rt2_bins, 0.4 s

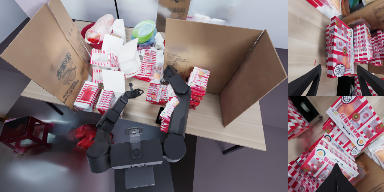R 597 -309 261, -6 11 -99, 88 47 0, 0. L 598 -64 162, 38 -77 -51, -19 -60 77, 62. Camera -158 -43 1390, 50 -3 -86, -11 -99 -2

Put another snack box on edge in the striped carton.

0 128 128 128 128 128 128 254 128 119 119 117 131 126 95
